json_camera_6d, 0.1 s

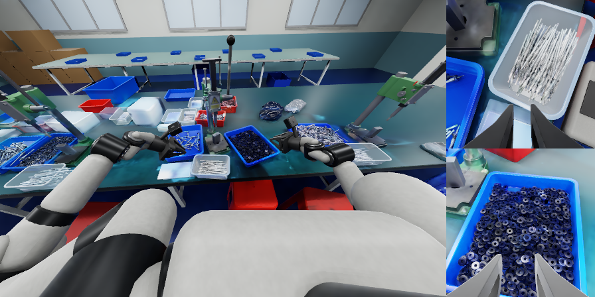R 243 -44 601, -51 -21 83, 82 -41 40, 26. L -172 12 536, 63 27 73, 39 70 -59, 13. Base. Camera 574, -1 -69 -72
{"right": {"position": [0.243, -0.044, 0.601], "rotation": [-0.255, -0.889, -0.381, 0.823, -0.406, 0.398], "gripper": 0.026}, "left": {"position": [-0.172, 0.012, 0.536], "rotation": [0.673, -0.658, -0.337, 0.392, 0.705, -0.592], "gripper": 0.013}, "base": [0.000, 0.000, 0.000]}

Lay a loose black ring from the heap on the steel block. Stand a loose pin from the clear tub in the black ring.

{"right": {"position": [0.231, -0.044, 0.618], "rotation": [-0.275, -0.895, -0.352, 0.821, -0.409, 0.398], "gripper": 0.026}, "left": {"position": [-0.155, 0.019, 0.547], "rotation": [0.763, -0.578, -0.289, 0.319, 0.726, -0.609], "gripper": 0.014}, "base": [0.000, 0.000, 0.000]}
